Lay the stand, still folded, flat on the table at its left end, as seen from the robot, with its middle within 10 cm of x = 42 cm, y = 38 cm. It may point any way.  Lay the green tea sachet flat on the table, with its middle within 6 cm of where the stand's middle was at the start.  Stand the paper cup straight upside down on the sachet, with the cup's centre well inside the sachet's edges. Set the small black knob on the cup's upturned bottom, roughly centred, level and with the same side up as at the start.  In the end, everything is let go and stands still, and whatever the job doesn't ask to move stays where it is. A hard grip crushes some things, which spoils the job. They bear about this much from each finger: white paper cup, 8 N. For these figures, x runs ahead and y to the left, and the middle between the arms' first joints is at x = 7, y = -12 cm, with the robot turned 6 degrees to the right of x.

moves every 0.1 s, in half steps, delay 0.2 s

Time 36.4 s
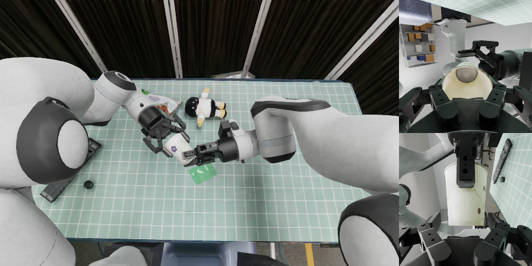C566 R489657296404498474498600499078e568559248 L489658305570500428572500570063e435571275

R489510494
R494508496
R497508497
R499508498
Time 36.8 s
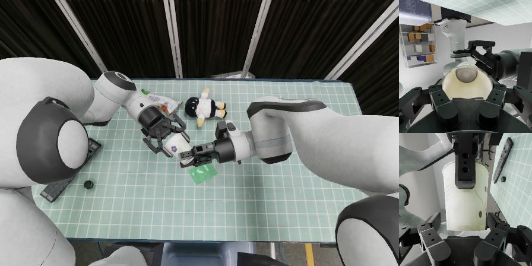C566 R487658295404498474499600499078e568559248 L489658305570500428572500570063e435571275

R498508496
R498506496
R498504496
hold
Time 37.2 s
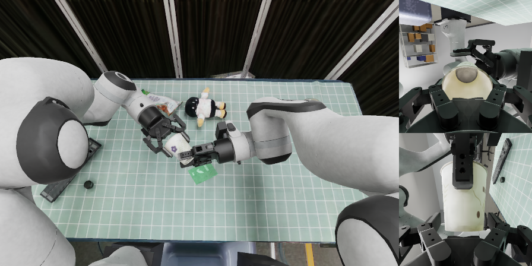C566 R487658295403499475499600499078e568559248 L489658305570500428572500570063e435571275

hold
hold
R502496499
hold
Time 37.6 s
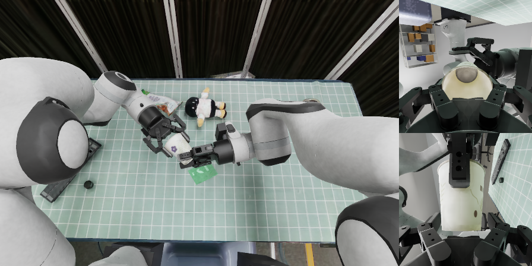C566 R487659295403499475500600499078e567559248 L489658305570500428572500570063e435571275

hold
hold
hold
hold
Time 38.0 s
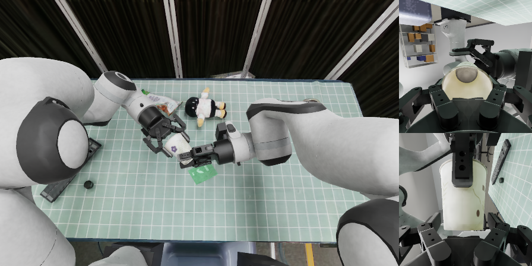C566 R487658295403500475500600500078e567559247 L489658305570500428572500570063e435571275

hold
R501500502500500500469
R501500502500500500469
R501500502500500500472
R501500502500500500482
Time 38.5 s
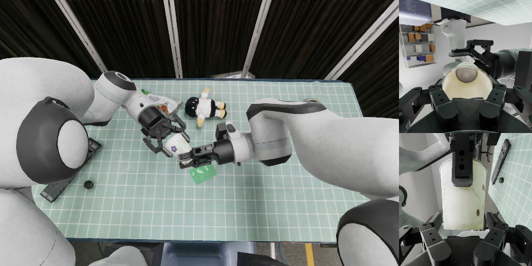C566 R487658295403500475500600500070e567559247 L489658305570500428572500570063e435571275

R501500502500500500490
hold
hold
hold
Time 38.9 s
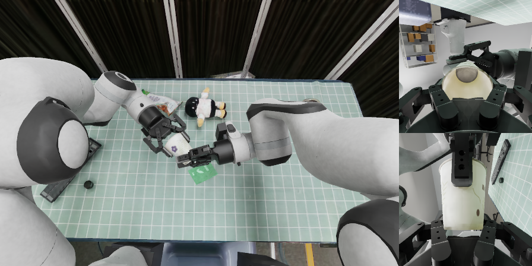C566 R487659295403500475500600500047e567559247 L489658305570500428572500570063e435571275

hold
L499500503500500500517
L497500503500500500517
L478500525500500500513
L456500545500500500505
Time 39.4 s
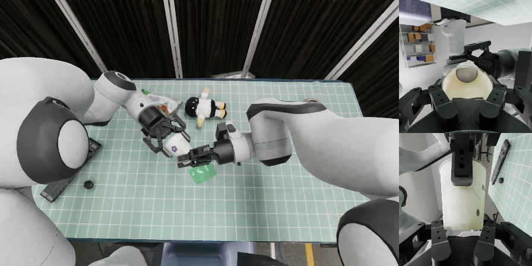C566 R487659295403500475500600500047e567559247 L489658305570500428572500570071e435571275

L451500549
L438502559504502505500
L430504565511506510500
L434504559512508512500
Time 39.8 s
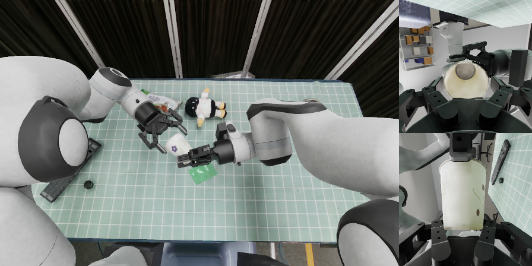C566 R487659295403500475500600500047e567559247 L485658310571503430570499571080e434571275

L421508549519510520500
L412514538524512526500
R503506501489504494500 L403524511531510530500
R505512502476508491500 L400530486535510531500
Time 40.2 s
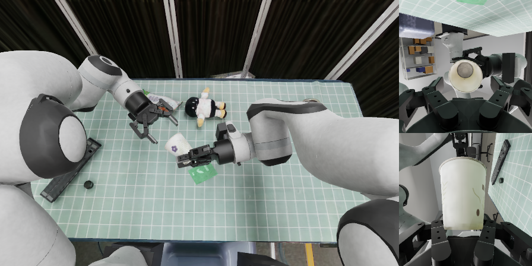C566 R487659295403500475500600500047e567559247 L477658318570514430571497571080e433572276

R508514503473510488500 L417522475530508524500
R510518502466512486500 L423522457528506525500
R513520499462514484500 L422526446531506526500
R513516499465514485500 L431524447527506523500
